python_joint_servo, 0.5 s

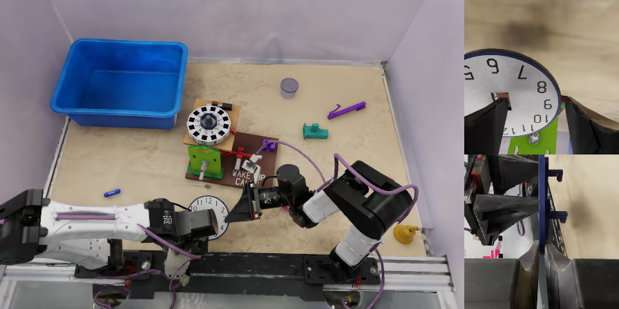R joints 41 97 17 61 -53 51, 121 0 85, -9 97 -21, 41 -16 -90, 5. L joints -78 71 40 -48 -11 106, 112 93 76, 22 -14 -96, 7 99 -13, 61. Camera -158 -1 963, 47 0 -88, 2 -100 2
right.servo_j([0.713, 1.689, 0.289, 1.068, -0.918, 0.890])
right.gripper.move(0.005)
left.servo_j([-1.366, 1.232, 0.702, -0.840, -0.201, 1.851])
left.gripper.move(0.061)

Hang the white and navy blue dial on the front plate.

right.servo_j([0.713, 1.689, 0.289, 1.065, -0.918, 0.890])
right.gripper.move(0.000)
left.servo_j([-1.368, 1.221, 0.698, -0.842, -0.199, 1.848])
left.gripper.move(0.060)
